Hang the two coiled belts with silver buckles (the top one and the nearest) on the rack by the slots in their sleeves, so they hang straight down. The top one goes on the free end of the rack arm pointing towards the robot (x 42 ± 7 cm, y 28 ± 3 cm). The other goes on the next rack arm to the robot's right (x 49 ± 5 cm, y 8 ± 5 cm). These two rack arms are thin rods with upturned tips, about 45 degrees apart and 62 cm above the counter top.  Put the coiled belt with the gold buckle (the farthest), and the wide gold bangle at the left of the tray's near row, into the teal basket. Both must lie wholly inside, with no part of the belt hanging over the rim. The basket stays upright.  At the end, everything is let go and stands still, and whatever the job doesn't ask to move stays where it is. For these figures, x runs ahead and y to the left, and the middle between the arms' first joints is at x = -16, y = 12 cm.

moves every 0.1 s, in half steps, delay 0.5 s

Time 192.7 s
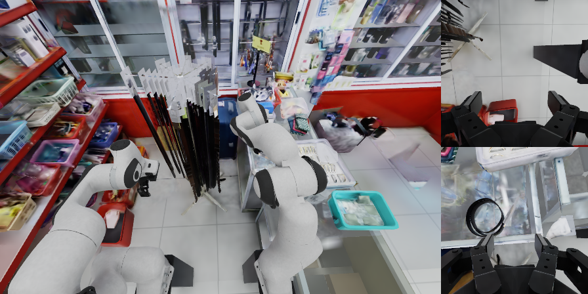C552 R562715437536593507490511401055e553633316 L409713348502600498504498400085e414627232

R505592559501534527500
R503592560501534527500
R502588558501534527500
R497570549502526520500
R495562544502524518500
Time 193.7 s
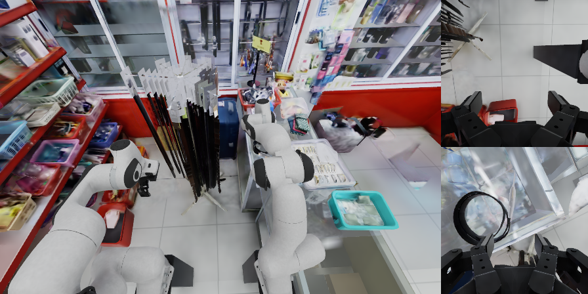C552 R571742450513599500455506411055e556648334 L409713348502600498504498400085e414627232

R490538528501514515500
R488536527501514515500
R488536527501514515500
R487534525502514512500
R486528521502512512500
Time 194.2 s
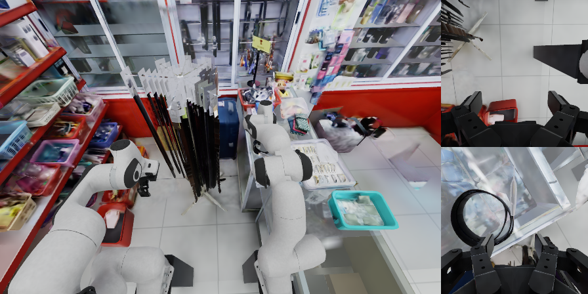C552 R572747453508600499449503414055e558652338 L409713348502600498504498400085e414627232

R485524520501510510500
R483520518501508510500
R482518516501508510500
R484518516499508511500
R488518515501506508500
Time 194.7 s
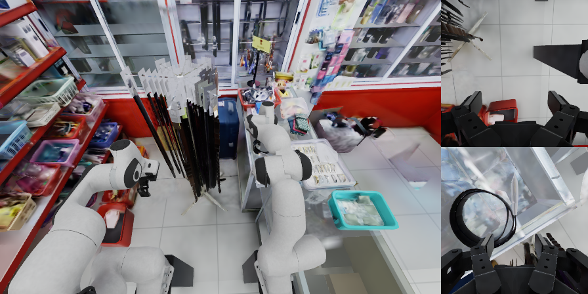C552 R572750455505600500446502416055e559655340 L409713348502600498504498400085e414627232

R495514510499504504500
R497508505
hold
R497496499
R498494494
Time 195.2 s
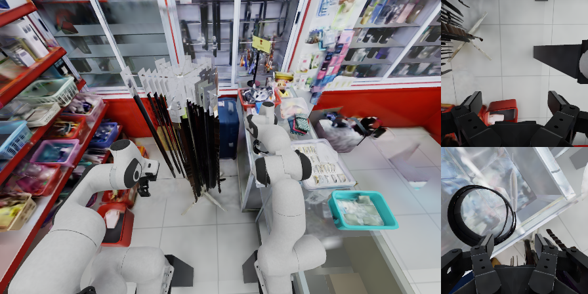C552 R571751456502600500444501417055e559656341 L409713348502600498504498400085e414627232

R500494494
R499496492
R500496494
R500496494
R501496496
